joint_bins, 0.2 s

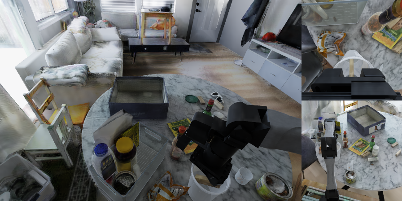R joints 21 128 122 -79 2 12, 381 149 123, 9 0 -100, 15 -99 1, 12. Camera 378 444 583, 57 -55 -62, -66 -75 5

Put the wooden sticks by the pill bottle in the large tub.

128 128 122 133 128 128 18
